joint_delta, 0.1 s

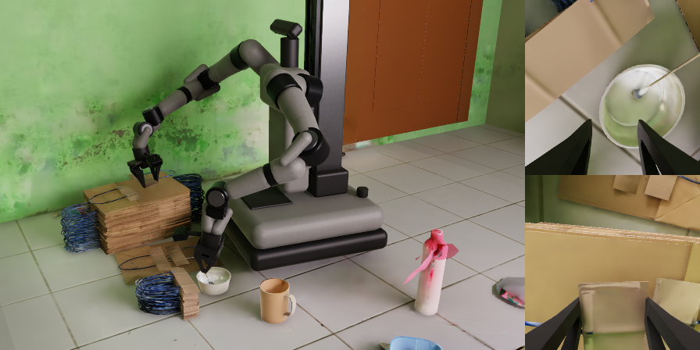R joints -43 53 -54 -98 -15 12 -78, 475 -201 214, -17 11 -98, 94 32 -13, 47. L joints -15 64 -40 -109 49 53 -11, 393 255 104, 9 -25 -96, -52 -84 17, 37. Torso joints 11. Base. Camera 740 1683 921, -32 -88 -34, -94 34 0

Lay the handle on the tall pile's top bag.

R505504503501511517506496 L513496506515512494513501 B500500500
